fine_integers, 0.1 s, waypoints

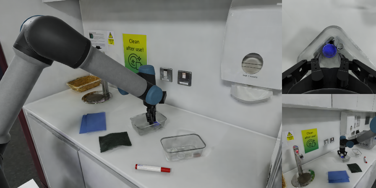R 700 -4 26, 5 -7 -100, -88 -47 -1, 46. Camera 45 -556 573, 66 63 -41, 68 -73 -3
70011,-449,2620,26583,-16034,1316,4622

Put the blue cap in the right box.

70411,-1170,2420,26600,-16005,1253,4632
